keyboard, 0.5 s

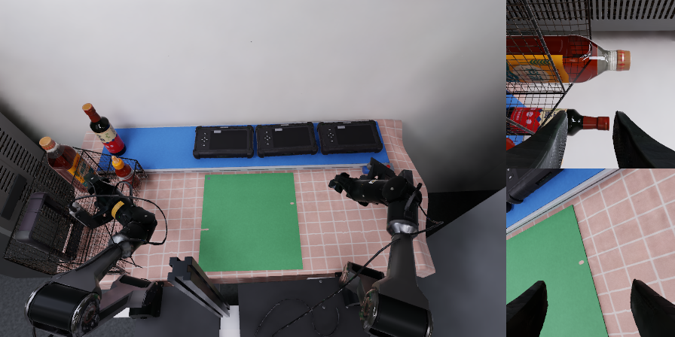R 238 764 388, -34 82 47, 84 49 -24, 59. L -457 713 391, -76 9 64, -4 -100 9, 33. Camera 965, -2 86 51, 100 2 0

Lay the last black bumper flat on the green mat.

L> a37 r18 s39 i3 q7 j2 x1
